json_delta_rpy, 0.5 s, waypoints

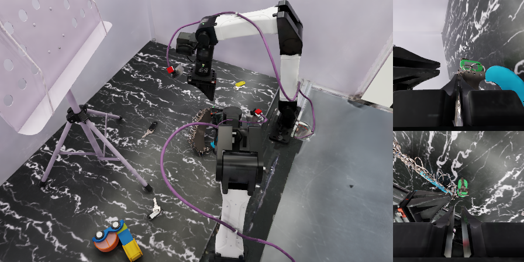R 284 -194 125, -3 27 -96, 37 -89 -27, 12. L 249 -170 90, 45 -84 -30, -29 17 -94, 2. Camera -4 472 844, 28 -55 -79, -89 -45 0

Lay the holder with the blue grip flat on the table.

{"right": {"position": {"x": 16.9, "y": -41.9, "z": 28.8}, "rotation": {"roll": 0.1, "pitch": -6.0, "yaw": -1.3}, "grip": 0.19}, "left": {"position": {"x": 1.3, "y": -0.3, "z": 2.3}, "rotation": {"roll": -3.4, "pitch": 8.6, "yaw": 2.2}, "grip": 0.00}}
